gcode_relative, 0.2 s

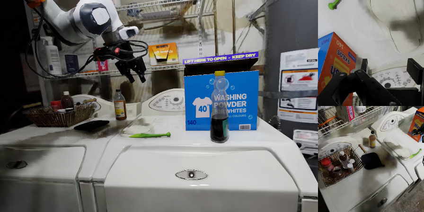R 639 119 238, 48 5 -87, -10 99 0, 60. Camera 185 -467 250, 69 71 -17, 71 -70 -7

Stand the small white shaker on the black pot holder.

G91 G1 X-18.5 Y52.9 Z-9.0 A-0.3 B1.7 C0.1 S60.0
